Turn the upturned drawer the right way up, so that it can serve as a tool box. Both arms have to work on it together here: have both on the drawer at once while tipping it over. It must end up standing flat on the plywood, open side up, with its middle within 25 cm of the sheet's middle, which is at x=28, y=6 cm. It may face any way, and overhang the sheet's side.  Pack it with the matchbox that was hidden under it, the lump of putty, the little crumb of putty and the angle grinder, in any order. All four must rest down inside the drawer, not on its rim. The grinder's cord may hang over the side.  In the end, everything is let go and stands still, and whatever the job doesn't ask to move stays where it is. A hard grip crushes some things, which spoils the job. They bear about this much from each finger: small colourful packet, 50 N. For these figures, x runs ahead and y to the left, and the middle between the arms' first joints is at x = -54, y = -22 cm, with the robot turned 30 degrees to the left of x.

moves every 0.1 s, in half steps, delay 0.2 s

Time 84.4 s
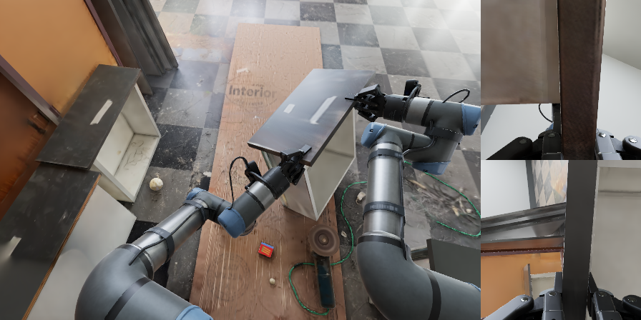C560 R595649397429538559534592481023 L556649348573492568467409524022

L500496502
L500496500
L498496502
L498496502
L500496500
L500496500
L502496500
R502500500500498500490 L504496497
R502498500 L506496497500498500490
R504498499 L507496495
R504498499 L506496497500496500490
R504498499 L507496495
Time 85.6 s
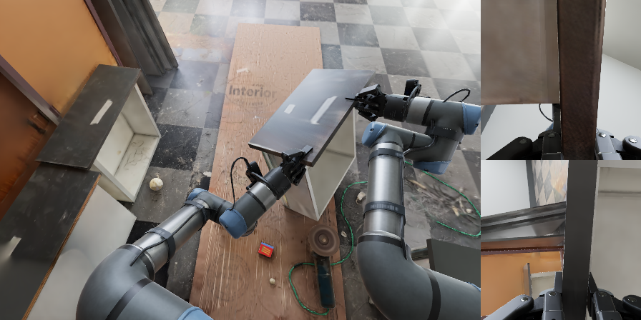C560 R595649397429538559534592481023 L557649347573492568467409524022

R506498499 L509496494500496500490
R506498499500498500490 L511494492500494500490
R506498497 L513494492
R508498497 L513494490500494500490
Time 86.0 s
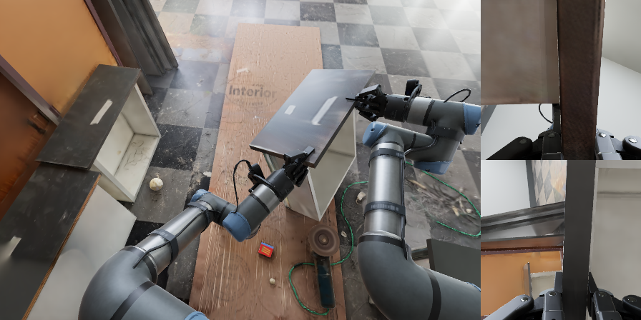C560 R595649397429538559534592481023 L559649347571492570467409524022

R508498497502498498490 L515494490
R508498497 L516494489500494500490
R508498497 L515494490
R506498499 L511494492
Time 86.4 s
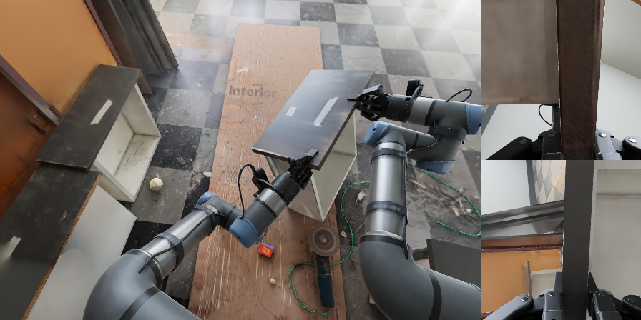C560 R596649396428539558535592482022 L561649345568493573466409523022

R506498499 L509494492502498500490
R506498499 L511494492502496500490
R506498499 L513494492
R506498499500498498490 L511494492500496498490
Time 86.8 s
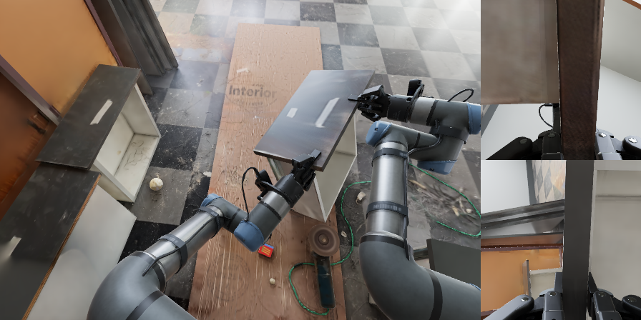C560 R597649396428539558535592482022 L563649344566493574466409522022

R506498499 L511494492
R506498499 L509494492
R506498499 L507494495502498500490
R506498499 L507494495
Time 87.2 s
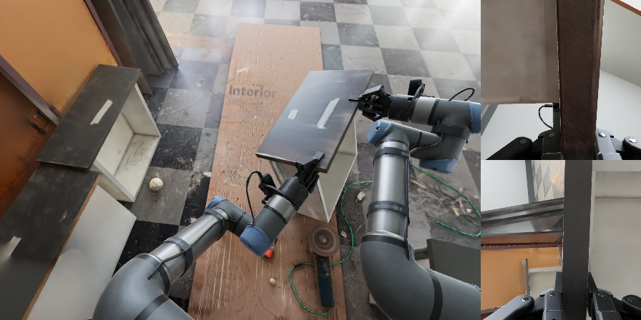C560 R597649396428539557536592482022 L565649343564493576465409521022

R506498499 L507494495
R506498499 L507494495500498500490
R506498499 L507494495
R506498499 L507494495
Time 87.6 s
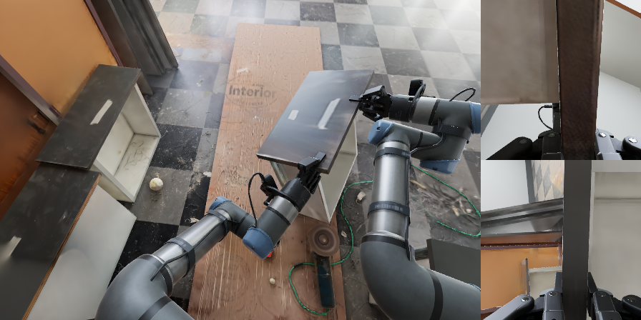C560 R598649395427539557536592482022 L566649342563493577465409521022

R504498499 L506494497
R506498499 L506494497
R504498499 L506494497502498500490
R504498499 L505494495
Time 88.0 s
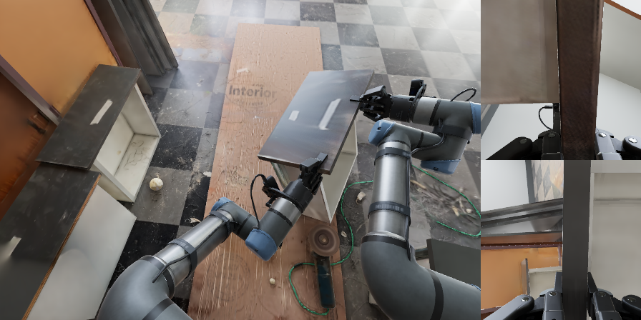C560 R598649395428539557536592482022 L567649341563493578465409521022

R504498499502498500490 L505494495
R504498499 L505494495
R504498499 L507494495500500498490
R504498499 L507494495
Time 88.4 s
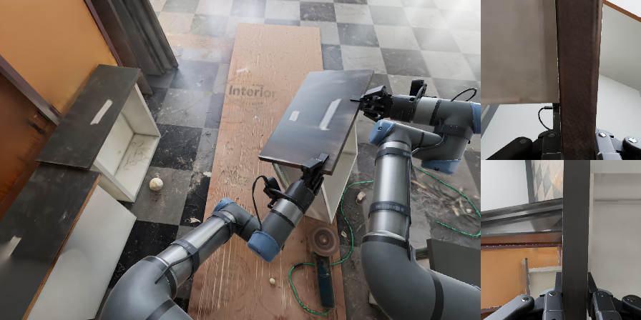C560 R599649395427539556536592483022 L567649341562493579464409520022

R504498499 L507494495500498498490
R504498499 L506494497
L504494497
L500494500
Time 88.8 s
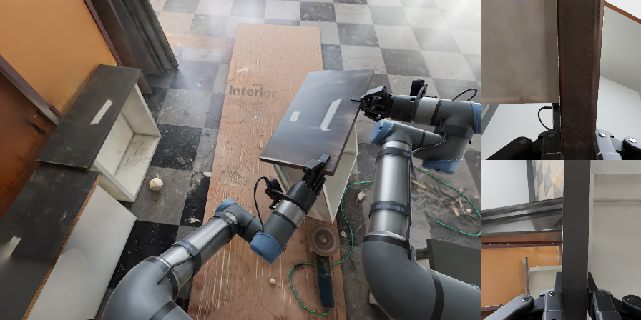C560 R599649395427539556536592483022 L569649340561493579464409520022

L500494500
L500494500
L500494500
L500494500
L500496500
L500496498
L502496498
R502500500 L502496498
L504496497
R502500500 L505496495500498500490
R504500497 L507496495
R504500497500498498490 L509498494500496500490
R504502497 L511498492
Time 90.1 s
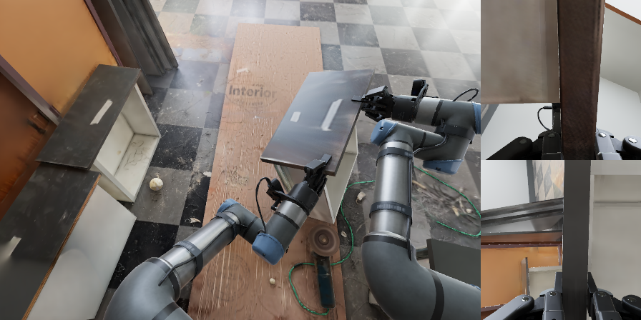C560 R599649395427539556536592483022 L569649340560493580464409520022

R504502499 L511498492502496500490
R504502499 L511500494502496500490
R506502499 L515500492500494500490
R506502497 L515500492500494500490
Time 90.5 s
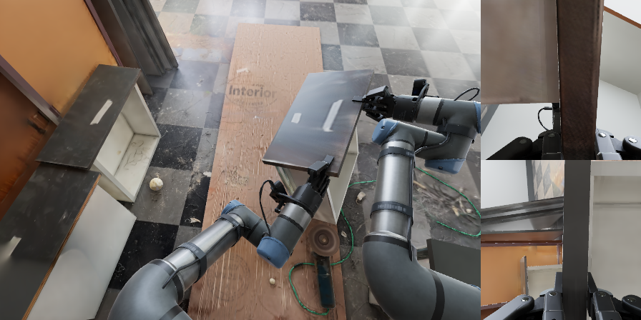C560 R600649395427540556537591484022 L571649339558493581463409519022

R508502497500498498490 L517500491500494500490
R508502497 L517500491500494500490
R508502499 L517500493
R504502499 L510500496
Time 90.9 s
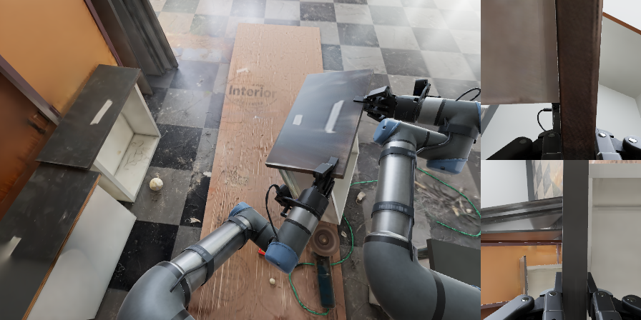C560 R601649394427540555538591484022 L574648337555493583462409517022

R504502499 L510502496500496500490
R504502499 L511502494
R506502497 L511502494500494500490
R506502499500498500490 L509502494
